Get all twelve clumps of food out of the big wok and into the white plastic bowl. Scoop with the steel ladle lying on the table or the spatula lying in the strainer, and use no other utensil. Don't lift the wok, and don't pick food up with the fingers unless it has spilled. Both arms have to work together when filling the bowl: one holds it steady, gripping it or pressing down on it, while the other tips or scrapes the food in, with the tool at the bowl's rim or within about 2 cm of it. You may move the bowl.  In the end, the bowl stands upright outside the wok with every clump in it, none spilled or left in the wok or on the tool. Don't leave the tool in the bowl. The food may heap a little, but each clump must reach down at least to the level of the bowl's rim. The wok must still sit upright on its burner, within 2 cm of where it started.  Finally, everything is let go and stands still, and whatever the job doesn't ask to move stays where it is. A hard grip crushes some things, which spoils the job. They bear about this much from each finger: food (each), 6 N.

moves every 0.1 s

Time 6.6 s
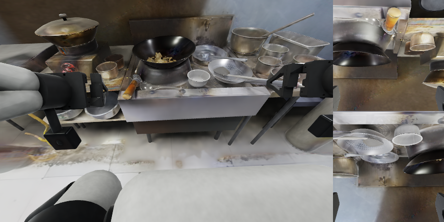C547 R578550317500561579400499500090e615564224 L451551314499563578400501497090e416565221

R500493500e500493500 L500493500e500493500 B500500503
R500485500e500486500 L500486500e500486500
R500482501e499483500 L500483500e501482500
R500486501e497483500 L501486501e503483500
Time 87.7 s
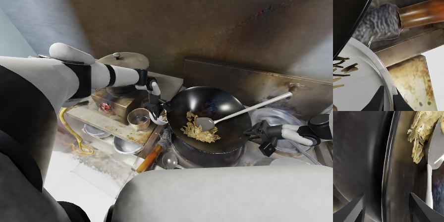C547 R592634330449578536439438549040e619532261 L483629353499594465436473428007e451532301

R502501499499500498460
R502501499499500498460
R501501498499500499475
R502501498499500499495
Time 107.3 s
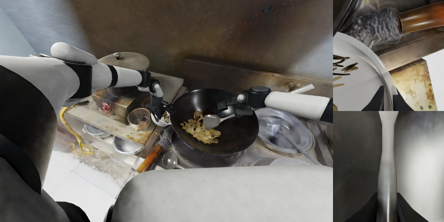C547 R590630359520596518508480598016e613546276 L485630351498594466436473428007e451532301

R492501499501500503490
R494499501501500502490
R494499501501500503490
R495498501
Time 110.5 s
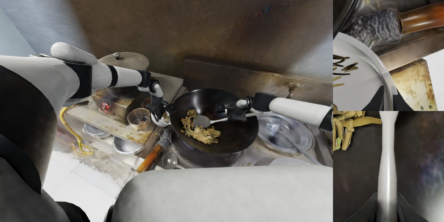C547 R582639359491598519511482598016e614553274 L485630351498594466436473428007e451532301

hold
hold
R500499504501498499490
R497498507502495499490
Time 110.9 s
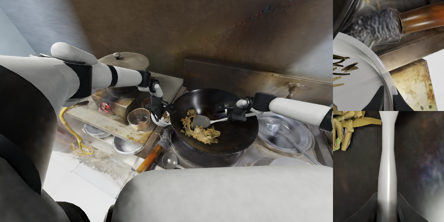C547 R581639359491598519509481598016e614553274 L485630351498594466436473428007e451532301

R492497512503490499490
R487496514504487499490
R482494510502489500490
R478494505499492501490
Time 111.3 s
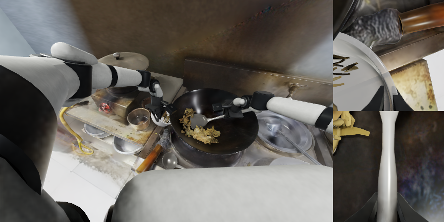C547 R577638364488597523496476597016e613554275 L485630351498594466436473428007e451532301

R486496502499496501490
R488497500499498502490
R488498497498499503490
R486498497498499503490
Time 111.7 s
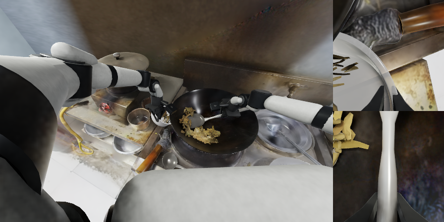C547 R573637365486596522494477597016e612555276 L485630351498594466436473428007e451532301

R486499496498499503490
R489500496498499504490
R488501495497499505490
R490501496498499504490
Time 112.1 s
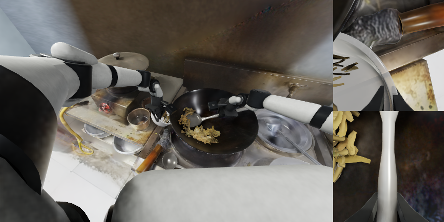C547 R569637364480596521494478597016e612555276 L485630351498594466436473428007e451532301

R493502496498500503490
R494502496498500504490e500507497
R495501497498500503490e500506498
R496502496
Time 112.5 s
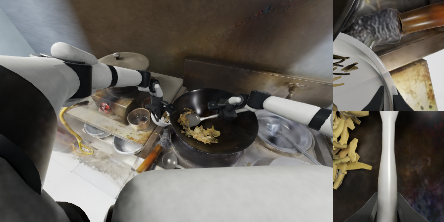C547 R568637364477595520496478598016e612557276 L485630351498594466436473428007e451532301

R497502496
R498501496
R498501496
R498501496
R498501497
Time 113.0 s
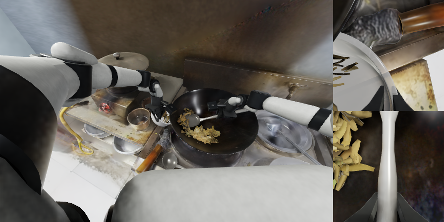C547 R567637363477595519496479598016e612557276 L485630351498594466436473428007e451532301

R498500498
hold
hold
R497501496498502501490 L499499496
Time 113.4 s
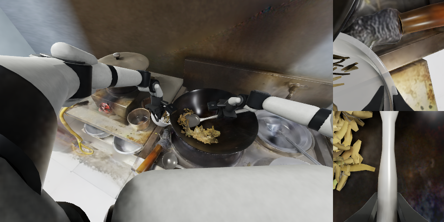C547 R567637363477595519497480598016e612558276 L485630351498594466435473429007e451532301

R496501493497504502490 L499500494499499500494
R491501491496506504490 L499500491499498500494
R487499491496507506490 L497500489499496500494
R486497495498505506490 L497500489498497500494
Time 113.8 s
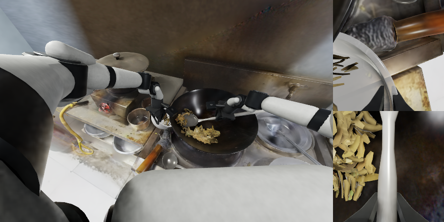C547 R564638359473595514505487599016e612558276 L486631347498593465437472428007e450531300

R483494499501502506490 L497499493
R482490503502501506490 L498498497
R483488505503501505490 L499499499
R486490505503501505490
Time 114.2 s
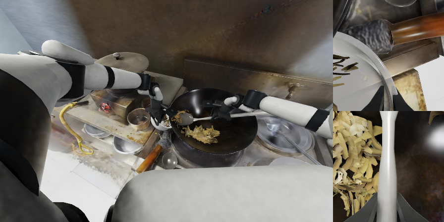C547 R556635358465593513507488599016e612559275 L485631345498593464437471428007e449530300

R488491505503501505490 L499498501
R491492505503501504490
R491490506503501503490
R491487507503500502490
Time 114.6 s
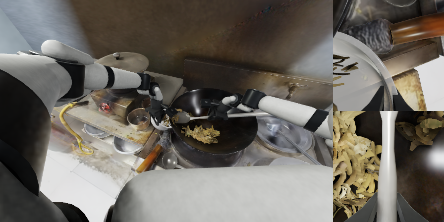C547 R552633357460591514508489599016e611560276 L485630345499593464437471428007e449530299

R492486508503500502490
R492490509503499502490e498506501
R490491511504498503490e497508502
R493501508504498504490
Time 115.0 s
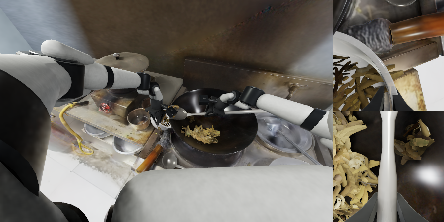C547 R547629360456588515506486599016e611562276 L485630346499593464438471427007e449530299

R497510504504500504490
R503513504503501505490
R504511505503501506490
R505505506503501508490
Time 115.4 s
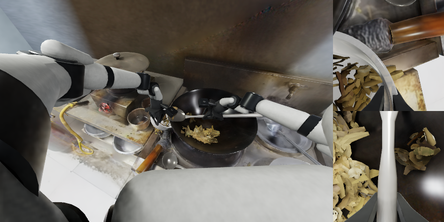C547 R545633360448584516505484599016e610565274 L485630346499593464438471427007e449530299

R505502505503501510490
R505502503503500511490
R506502502503500511490
R506501502502500510490
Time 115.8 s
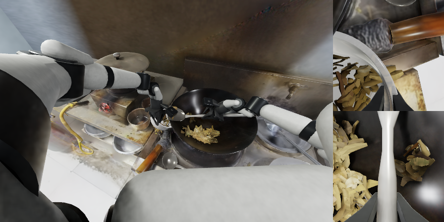C547 R545633361435574517505482598016e610568272 L485630346499593464438471427007e449530299

R505501502501501508490
R504498500500501502490
R503496497498501496490
R502484496497501489490
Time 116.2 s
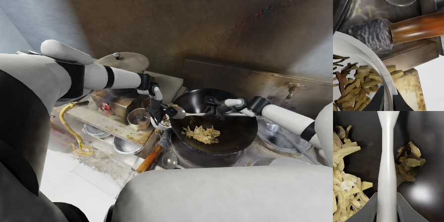C547 R545631360434574516506484598016e611567272 L485630346499593464438471427007e449530299

R502472499497501483490e506478505
R500458507500500480490e502476513
R499456512500500480490
R494460511499498480490
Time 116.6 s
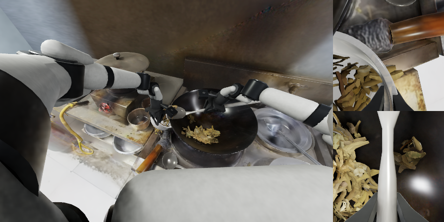C547 R544620359457589511502488599016e610559278 L485630346499593464438471427007e449530299

R490461512499497480490
R487458516500496481490
R486457518501496481490
R487460518501497480490
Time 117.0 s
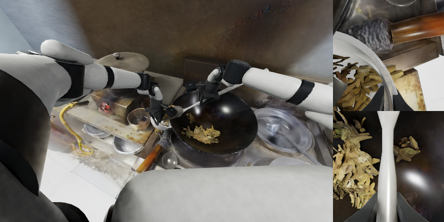C547 R538608361483598505492493599016e602549290 L485630346499593464438471427007e449530299

R485461517501497480490
R480463513501498481490
R477463511502500481490
R477466510503500481490
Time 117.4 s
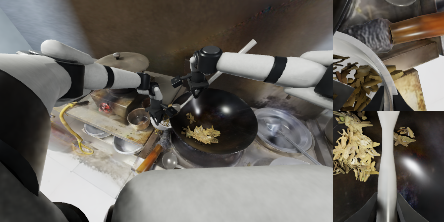C547 R532598362507600503489498599016e589538300 L485630346499593464438471427007e449530299

R480470510503500484490e455455517
R485475508503501488490e461460510
R490475511504501489490
R492478510504501491490
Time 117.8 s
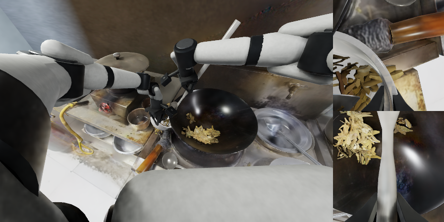C547 R525591363526596503488500599016e574525305 L485630346499593464438471427007e449530299

R494483507503501492490
R496487506502501494490e478479499
R498488507502501495490e480478498
R498486510504500496490
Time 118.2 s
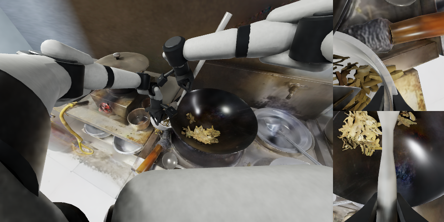C547 R522588362535594501489503599016e565518305 L485630346499593464438471427007e449530299

R497486509504499496490
R498489507503500495490
R499491505502501495490e481484496
R500492506502501497490e486486496
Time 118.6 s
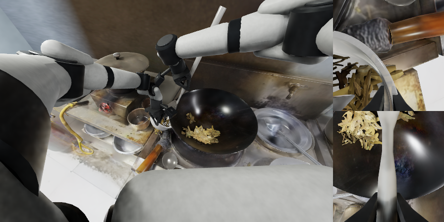C547 R521586363541591502489503599016e559514304 L485631345499593464438471427007e449530299

R501491508504499499490
R502494508503499500490
R503494508503500500490
R502494507503500500490
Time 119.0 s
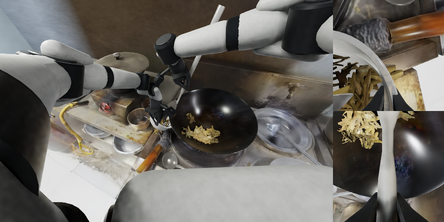C547 R520585363541591502489503599016e558513304 L485631345499593464438471427007e449530299

R502495507503500500490
R502495506
R501496504
R501497503
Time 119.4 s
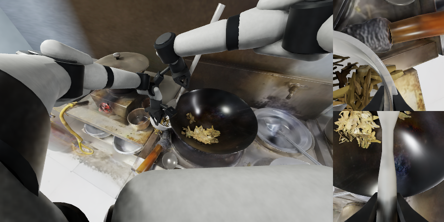C547 R520585364541591504488501599016e558513304 L485630345499593464438471427007e449530299

R501498502
hold
hold
R509500499500500503490
R517500497501500506490
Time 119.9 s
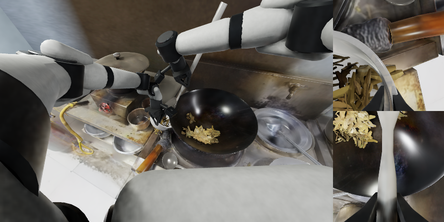C547 R521583365539592507487498599016e561512303 L485630345499593464438471427007e449530299

R531503494500502509490
R538507492499502510490e541493485
R541509492499502510490e541494482
R541508495499500505490 L500500501
